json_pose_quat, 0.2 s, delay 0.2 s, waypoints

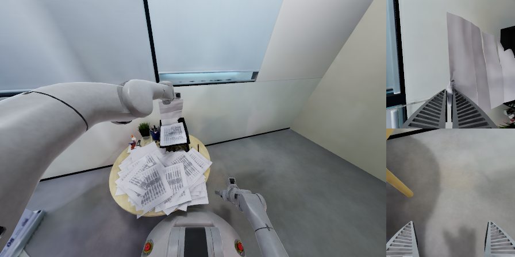R 425 -227 -89, 49 0 -87, -2 -100 -1, 119. L 934 232 417, 86 20 -48, -46 -10 -88, 8. Base. Camera 47 24 756, 82 -2 -58, -1 -100 2
{"right": {"position": [0.425, -0.227, -0.089], "rotation": [0.003, -0.968, 0.010, -0.252], "gripper": 0.119}, "left": {"position": [0.934, 0.232, 0.417], "rotation": [0.403, -0.672, 0.535, -0.316], "gripper": 0.008}, "base": [0.000, 0.000, 0.000]}

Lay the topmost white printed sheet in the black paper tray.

{"right": {"position": [0.426, -0.227, -0.088]}, "left": {"position": [0.912, 0.229, 0.409], "rotation": [0.406, -0.667, 0.533, -0.328], "gripper": 0.005}}
